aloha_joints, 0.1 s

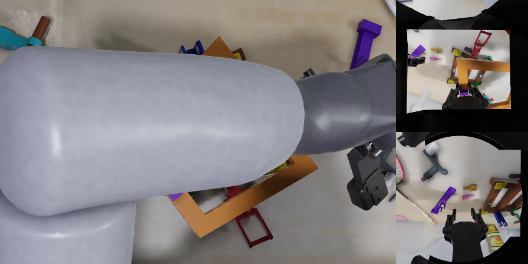R joints 102 66 -114 -116 -54 -46 38, 407 -227 122, 31 13 -94, -39 92 0, 47. L joints -128 0 119 -96 -45 27 -62, 351 -47 200, 12 4 -99, -64 76 -5, 26. Camera 178 198 848, 24 -18 -96, 1 -98 18
[-2.233, -0.001, 2.075, -1.668, -0.791, 0.476, -1.087, 0.36, 1.779, 1.150, -1.991, -2.028, -0.945, -0.798, 0.663, 0.65]

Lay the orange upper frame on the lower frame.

[-2.143, -0.040, 2.088, -1.599, -0.723, 0.401, -1.085, 0.19, 1.779, 1.150, -1.991, -2.028, -0.945, -0.798, 0.663, 0.67]
